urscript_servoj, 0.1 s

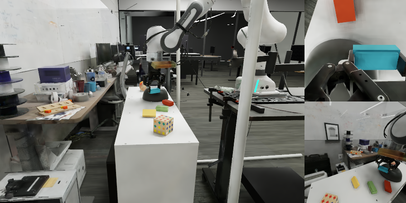R joints 31 36 -26 -112 22 143 52, 609 67 74, 0 0 -100, 87 49 0, 64. Camera 641 1076 321, -2 -95 -30, -100 2 1
servoj([0.5495, 0.6234, -0.4489, -1.9616, 0.3884, 2.5028, 0.9118])
rq_move(71)

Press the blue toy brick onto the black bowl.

servoj([0.5597, 0.5810, -0.5294, -1.9997, 0.4154, 2.4744, 1.0679])
rq_move(187)
